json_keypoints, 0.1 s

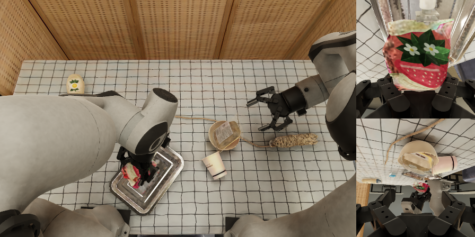R 378 -235 153, -33 83 -45, -93 -38 -2, 85. L 165 158 97, -51 33 -80, -53 -85 -1, 66. Camera 62 5 866, 38 2 -93, 7 -100 1
{"right": {"points": [417.6, -334.8, 206.9, 426.3, -215.3, 154.2, 329.3, -255.1, 152.2]}, "left": {"points": [226.2, 119.0, 192.4, 142.5, 121.7, 96.3, 187.7, 194.5, 97.2]}}

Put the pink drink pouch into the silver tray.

{"right": {"points": [417.8, -334.8, 207.0, 426.6, -215.2, 154.2, 329.4, -255.1, 152.2]}, "left": {"points": [214.6, 104.8, 177.6, 138.5, 121.9, 83.4, 163.2, 162.4, 82.7]}}
